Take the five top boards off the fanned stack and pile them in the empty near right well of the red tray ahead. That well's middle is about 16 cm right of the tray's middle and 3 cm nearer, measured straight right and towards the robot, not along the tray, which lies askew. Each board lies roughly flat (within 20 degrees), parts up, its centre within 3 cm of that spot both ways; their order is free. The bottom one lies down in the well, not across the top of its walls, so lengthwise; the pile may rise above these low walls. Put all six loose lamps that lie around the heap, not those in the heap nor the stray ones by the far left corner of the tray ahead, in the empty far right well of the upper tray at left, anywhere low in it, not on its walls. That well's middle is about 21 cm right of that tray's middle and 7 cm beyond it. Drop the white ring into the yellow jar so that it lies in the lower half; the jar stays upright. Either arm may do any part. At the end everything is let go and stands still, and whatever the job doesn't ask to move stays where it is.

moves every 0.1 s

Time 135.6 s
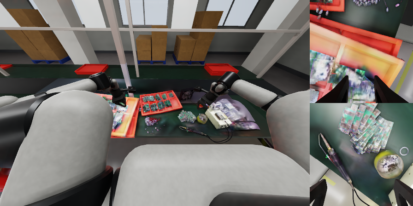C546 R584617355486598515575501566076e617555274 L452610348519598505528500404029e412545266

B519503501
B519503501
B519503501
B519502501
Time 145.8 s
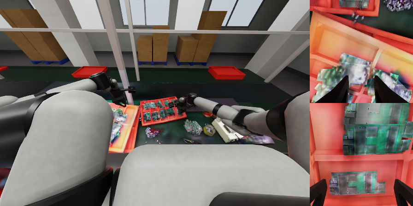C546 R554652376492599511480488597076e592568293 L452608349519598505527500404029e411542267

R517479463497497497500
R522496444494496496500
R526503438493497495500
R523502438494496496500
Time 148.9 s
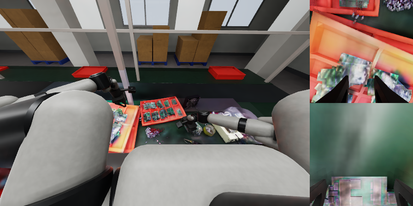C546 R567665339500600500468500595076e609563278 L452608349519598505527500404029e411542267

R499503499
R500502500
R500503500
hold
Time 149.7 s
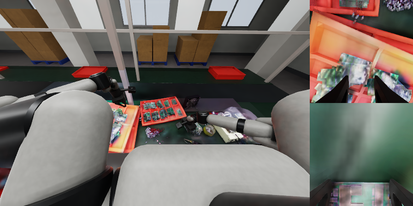C546 R566667338500600500467500594065e608564278 L452608349519598505527500404029e411542267

R500499500500500500493
R500499500500500500493
R501490499
R501481498500501501490
R501465498500502503490
R506455500500503503504
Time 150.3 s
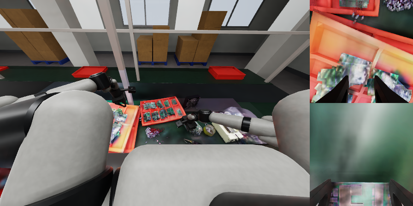C546 R564658338496600500468498595065e610560277 L452608349519598505527500404029e411542267

R502460522501504504500
R496470542502506506490
R489483557502506508490
R479492560502504509504
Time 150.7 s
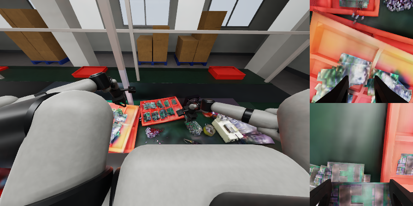C546 R564649355488599504476494597065e608559281 L452608349519598505527500404029e411542267

R478498557501504509500
R477498553501503509490
R482504542501502506490
R486510531501501503504
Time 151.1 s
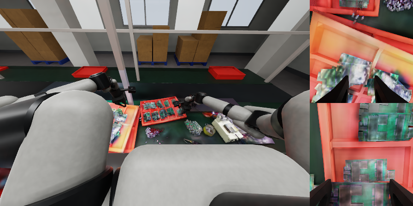C546 R558651374480598506482490598065e597567291 L452608349519598505527500404029e411542267

R490520514
R494524505
R497521500499499501490
R498515499
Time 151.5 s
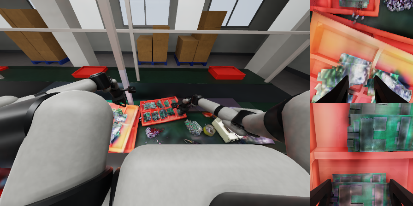C546 R557660376479598505481491598065e590571294 L452608349519598505527500404029e411542267

R498504502501500501514
R498499503501500500513
R498497503501500500510
R499497502
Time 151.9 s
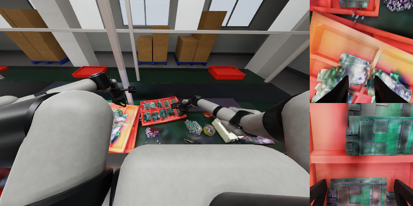C546 R556661376478598505481490598076e589572294 L452608349519598505527500404029e411542267

R500498502
R501498502
R500498502
hold
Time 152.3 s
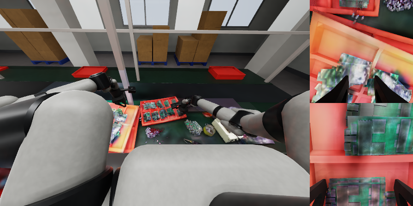C546 R556661376478597506481490598076e589571294 L452608349519598505527500404029e411542267

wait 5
R501480498
R502462495
R513466477499502495500
R526482459497504490500
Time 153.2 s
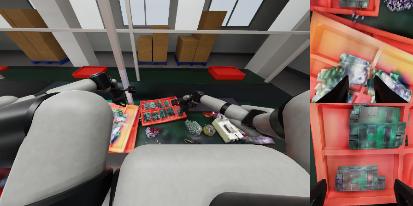C546 R556648373481598507482489598076e597566290 L452608349519598505527500404029e411542267

R531498441494504488500
R532503437494504487500
R526503449496504489500
R520505460497503492500
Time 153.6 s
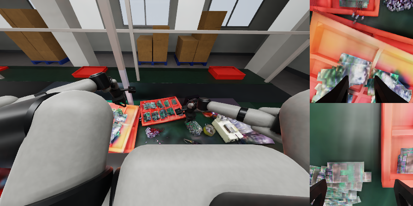C546 R565649351496600501486498599076e608559282 L452608349519598505527500404029e411542267

R513515478498502496500
R508525488
R504528493
R496524495
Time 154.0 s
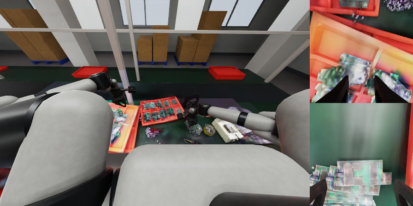C546 R570658347500600499487500599076e608561280 L452608349519598505527500404029e411542267

R495515498
R497510498
R499506499
R499505499
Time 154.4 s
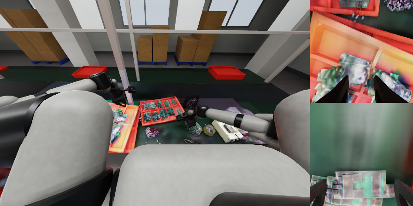C546 R569662346500600499487501599076e607564281 L452608349519598505527500404029e411542267

R499503499
hold
hold
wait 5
R499502500
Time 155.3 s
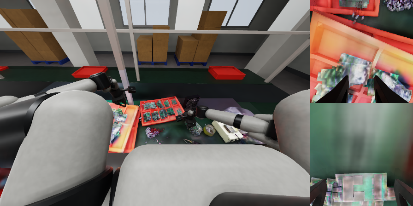C546 R569662346499600499487501599076e606565281 L452608349519598505527500404029e411542267

R499505500501500499500
R498506499
R498506498
R500506498
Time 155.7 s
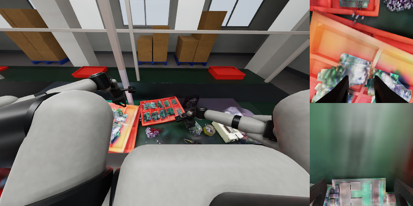C546 R568665347500600501486499599076e605566281 L452608349519598505527500404029e411542267

R501506498
R500505499
R499503499
R499501500
